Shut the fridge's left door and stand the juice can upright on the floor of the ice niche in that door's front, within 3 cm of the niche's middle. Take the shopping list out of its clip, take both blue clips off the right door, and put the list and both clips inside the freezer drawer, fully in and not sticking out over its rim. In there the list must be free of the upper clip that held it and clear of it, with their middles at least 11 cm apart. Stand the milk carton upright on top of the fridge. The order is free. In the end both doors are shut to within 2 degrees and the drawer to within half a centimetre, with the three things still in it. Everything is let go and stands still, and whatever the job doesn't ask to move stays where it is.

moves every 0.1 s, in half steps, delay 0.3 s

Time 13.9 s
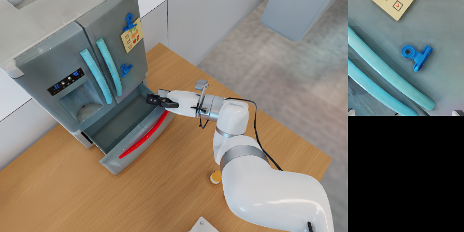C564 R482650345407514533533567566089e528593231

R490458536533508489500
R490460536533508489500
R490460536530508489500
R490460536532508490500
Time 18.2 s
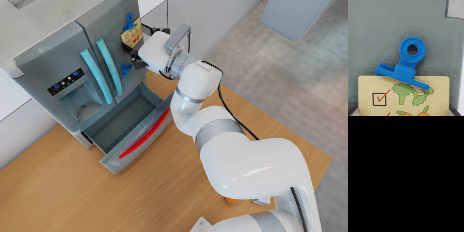C564 R468624378420500559559490580080e530596241

R526520487497500497490
R540502472495500494490
R531492483497502494490
R530480476495502491490
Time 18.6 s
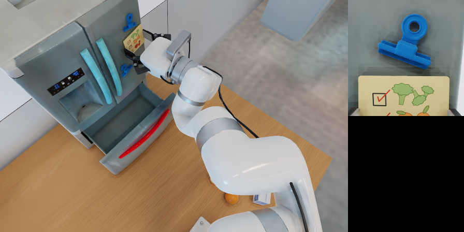C564 R470630377419501559558491581080e530595240

R540468464489502485490
R540462469494504484490
R528472477496502490490
R513490488
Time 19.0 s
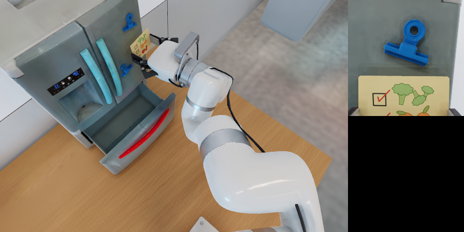C564 R478626371420511559558492581080e527594233

R510496499
hold
hold
hold
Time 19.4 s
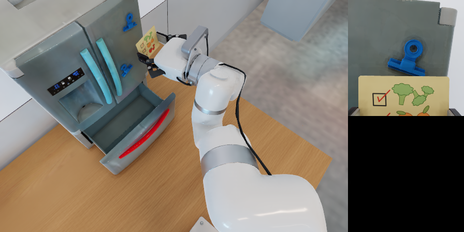C564 R481623368421515559559491581080e525593227

R497520497494502497490e499500499
R486566488481504491490e499500499
R472620472466504480490e500500497
R470656457459506472490e501500499
R476664446461510468490e500500500
R482654441465510467490e500500500
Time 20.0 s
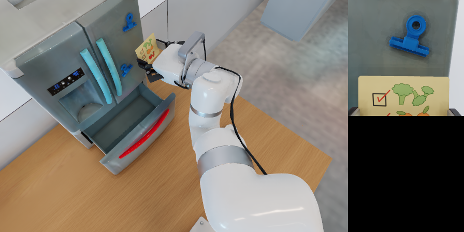C564 R478636365425531558560497580080e525593227

R487626444475508469490e500500500
R494594454483506475490e501500501
R496556471489502485490e501500501
R502522490497500494490e500500500
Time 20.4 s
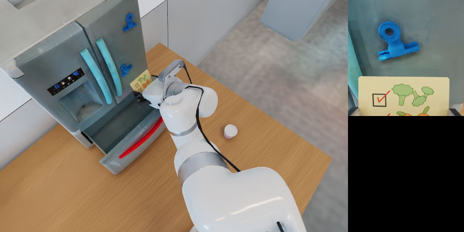C564 R475667355441561552567501574080e525593227

R503504497
hold
hold
hold
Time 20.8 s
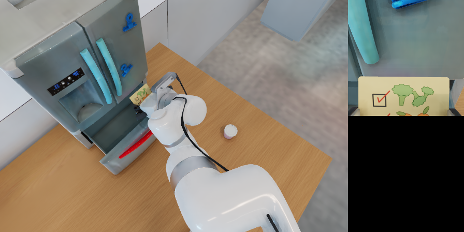C564 R474674351445567550567500574080e525593227

hold
R489514499496500496490
R477528499493500493490
R459544494489500491490
R454552493486500488490
R449556492488496487490
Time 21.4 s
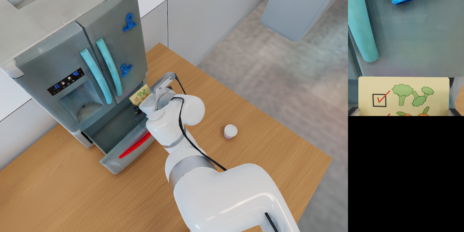C564 R473677351448570549568499573080e524594229

R451556493488498487490
R452558492486498488490
R452558492486498488490
R464560487485500484490
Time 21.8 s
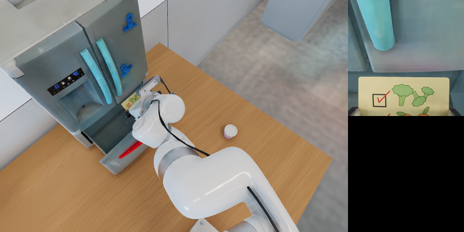C564 R463688350456579543568499573080e522595237

R473560482484500482490
R487560474483500481490
R495558467481500479490
R496556466481500479490
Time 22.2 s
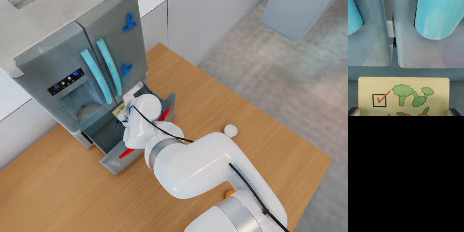C564 R454700346465588533568500574080e519598245

R495556467483500481490
R494554470484500482490
R496548474485500484490
R498530486491500490490
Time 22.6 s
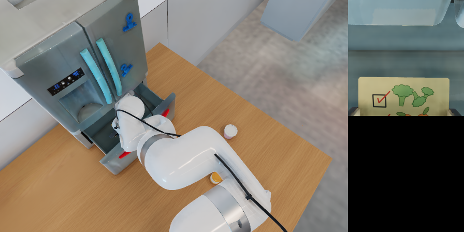C564 R453712338479596520568500574080e515600250

R501524489492500491490
R502524487492500491490
R498524489493500493490
R500520492493500493490
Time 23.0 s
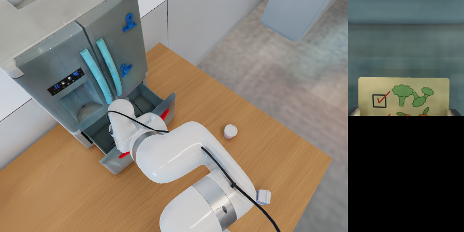C564 R453720333489599511568500573080e511603253

R500514494495498494490
R500510497
R500508497497500497490
R500510494496500496490
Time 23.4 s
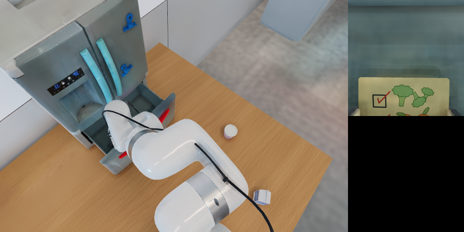C564 R453724331494600506567500574080e509604255

R497510497497500497490
R499510496497500497490
R502508496497500497490
R501504499499500499514
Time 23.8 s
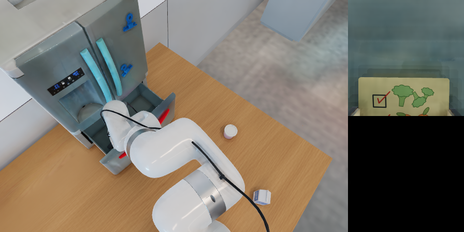C564 R453726330496600504568500574080e508605256

R500502500499500499510
R499500501500500500508
hold
hold
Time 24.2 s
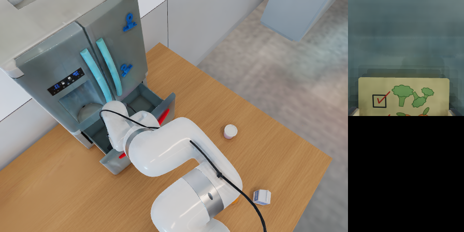C564 R453727329497600502568500574087e508606257

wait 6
R497488503504500504500
R493474507508500509500
R488456511516500515500
R484442515520500519500
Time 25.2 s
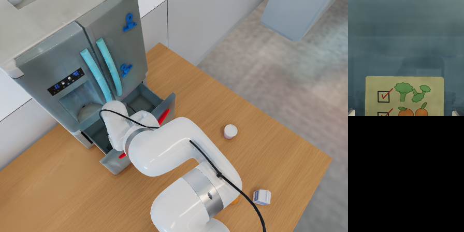C564 R452726330496600504568500574089e509605256

R488428508519500521469
R490416507519500521469
R496404501521500524477
R502398496523500525494
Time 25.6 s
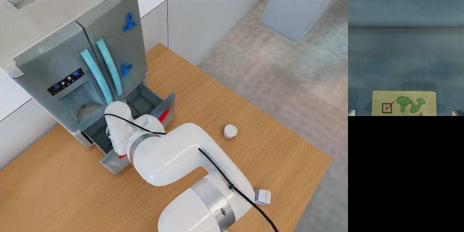C564 R449714333482597517568500573081e513600249

R509396489524500524500
R509394486526498525500
R516396497524500527500
R521396508523502528500
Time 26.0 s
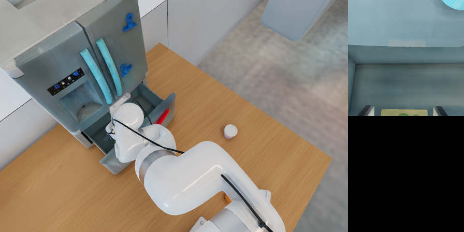C564 R449693334464588532568500573058e520595235

R530400527520502531500
R535402541518502532500
R541404554517502533500
R542404559515502532500
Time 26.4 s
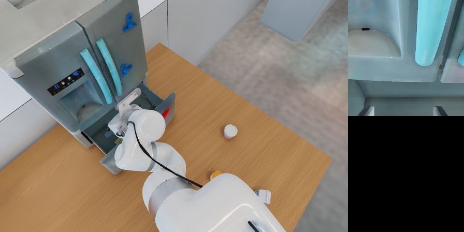C564 R453673335447572545567503574058e526593222

R548404562515504532500
R547406560517504533500
R547408560515504532500
R548408559515504532500
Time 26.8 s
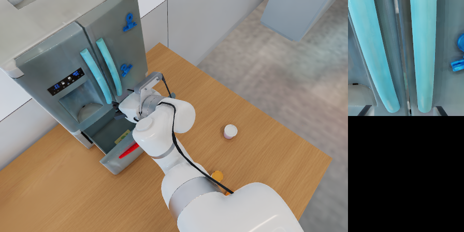C564 R460653345431551552565511575058e530593219

R548408559515502532500
R548412559514502530500
R547416558514504530500
R544420555513504529500
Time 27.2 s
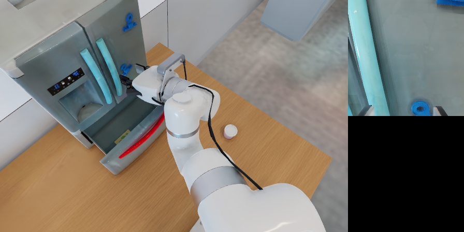C564 R469633357422526557562518576058e531593221

R535440541510502520500
R525460531508502515500
R512482516504500507500
R505498506
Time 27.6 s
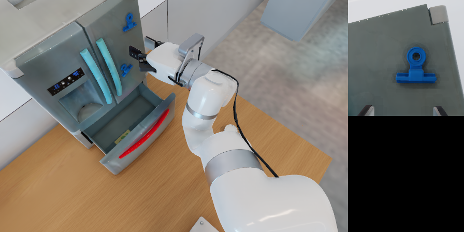C564 R477617367420504559559523578058e530593226

hold
hold
hold
R491498508
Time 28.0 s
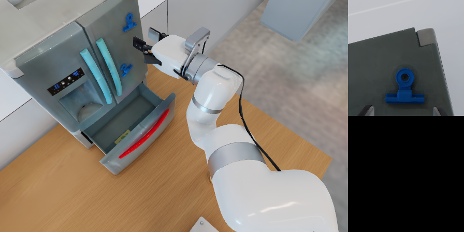C564 R478615369420500560558524578058e530593229

R482494516
R472494520
R468494521
R468496521
R468498518
R477500513
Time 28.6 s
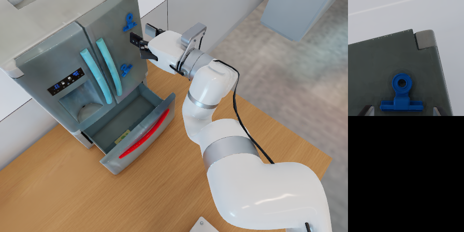C564 R474613373420500560558524578058e528594232

R483500508
R493500504
R497500500
R499500499500500500460
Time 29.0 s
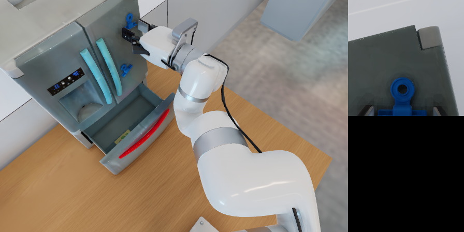C564 R470613376420500560558524578058e527594235

R497500500500500500460
R499500501500500500460
R500500500500500500460
R500500500500500500460
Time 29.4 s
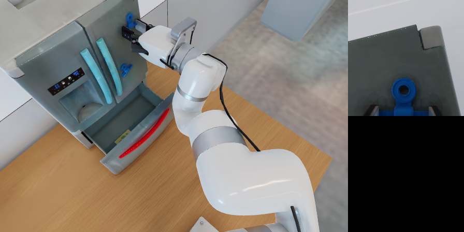C564 R470613376420500560558524578049e526594236

R501500499496498496490
R503500497492496491490
R506498495487494482490
R509498492483492475490
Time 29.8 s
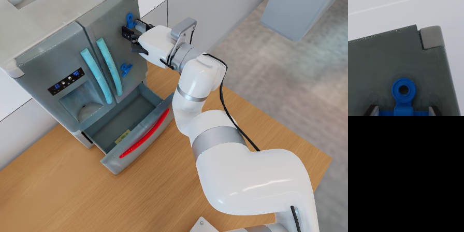C564 R470613376419502559558524578049e526594236

R510496493481492474490
R510494493480492472490
R516484491483492475490
R523474487486492478490
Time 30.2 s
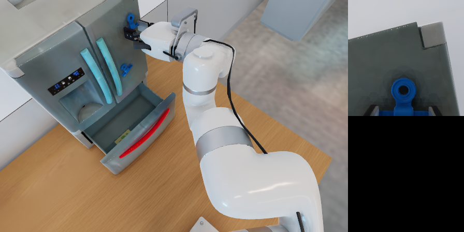C564 R472614374418524553558525578049e527594236

R531470483491496484490
R529468482498500491490
R518480487
R506490497
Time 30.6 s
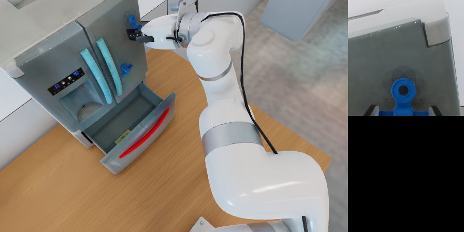C564 R476611371421544544557525578049e527595237

hold
hold
hold
hold
